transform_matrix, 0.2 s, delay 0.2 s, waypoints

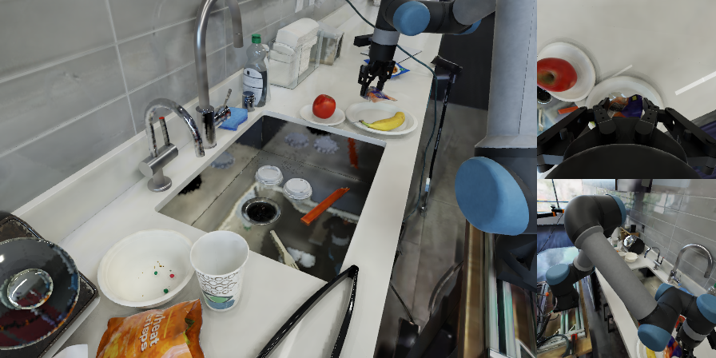R 449 -489 80, 0 0 -100, -47 -88 0, 65. Camera 292 603 512, 33 -72 -61, -89 -46 5
matrix: 0.880 -0.475 0.002 0.449 -0.475 -0.880 0.004 -0.489 -0.001 -0.005 -1.000 0.080; gripper: 0.065

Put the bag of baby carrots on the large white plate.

matrix: 0.883 -0.470 0.005 0.449 -0.470 -0.883 -0.004 -0.491 0.006 0.001 -1.000 0.026; gripper: 0.055
